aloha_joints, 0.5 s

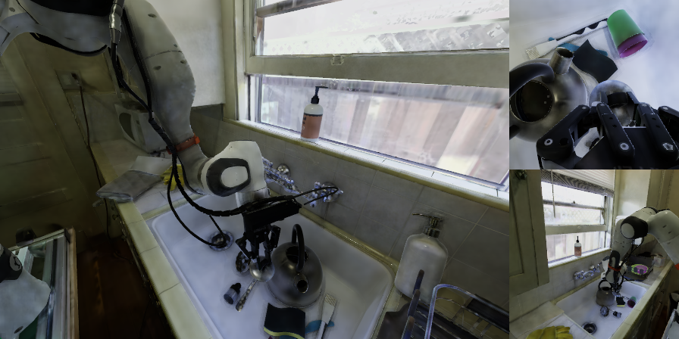R joints 17 40 -32 -127 -10 161 -78, 494 -214 15, -10 -39 -91, -98 19 2, 31. Camera 236 -464 501, 58 67 -46, 76 -65 2
[0.305, 0.694, -0.563, -2.214, -0.168, 2.803, -1.370, 0.35]

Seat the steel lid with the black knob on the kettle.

[0.313, 0.642, -0.589, -2.295, -0.384, 3.062, -1.604, 0.00]
